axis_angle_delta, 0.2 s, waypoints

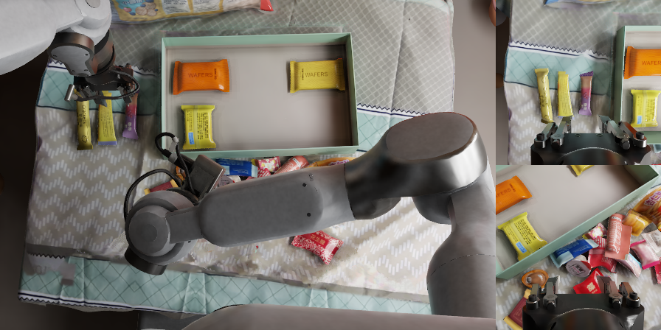R 310 71 68, 33 -18 -93, -46 -89 1, 56. L 445 257 114, -8 -1 -100, 11 -99 0, 36. Camera 117 9 1176, 21 1 -98, 7 -100 0

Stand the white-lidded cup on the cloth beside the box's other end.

right position: 0.2 -0.2 -0.6; rotation: 0.21 0.35 0.91 0.6; gripper: 5.4
left position: 0.0 0.0 0.0; gripper: 3.6
